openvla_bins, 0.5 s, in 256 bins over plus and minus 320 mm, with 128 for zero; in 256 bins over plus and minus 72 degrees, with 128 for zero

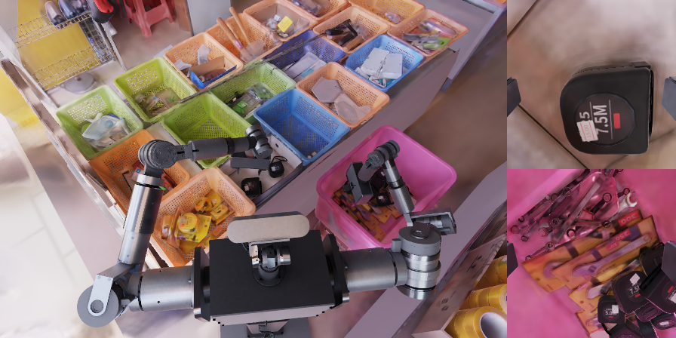R 423 114 1301, -1 50 87, -11 -86 50, 80. L -20 12 1255, -7 45 89, 100 7 4, 80. Camera 1176, -2 -51 -86

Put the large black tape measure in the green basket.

128 128 128 128 128 128 255 132 132 133 126 127 120 252
